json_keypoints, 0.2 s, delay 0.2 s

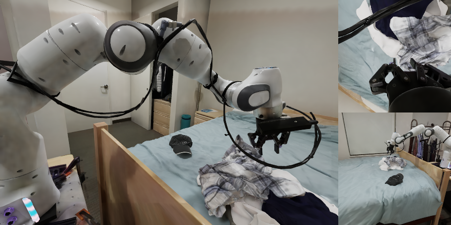R 749 -403 214, 30 -16 -94, -60 74 -31, 55. Camera 90 -509 487, 64 73 -26, 76 -64 7
{"arm": {"points": [712.9, -384.4, 327.5, 771.0, -431.1, 226.2, 726.2, -375.6, 202.8]}}

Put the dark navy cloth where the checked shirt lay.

{"arm": {"points": [704.6, -382.6, 381.5, 742.0, -438.4, 275.2, 726.4, -367.0, 258.7]}}
